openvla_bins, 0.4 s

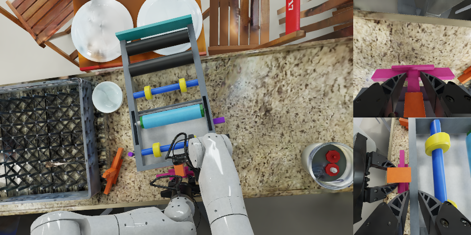R 51 148 941, -17 25 95, -16 -96 22, 16. L 23 223 989, 5 -28 96, -98 19 11, 42. Camera 1101, -12 0 -99

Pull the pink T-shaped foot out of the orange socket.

128 128 128 128 128 128 0 127 123 126 142 125 124 119
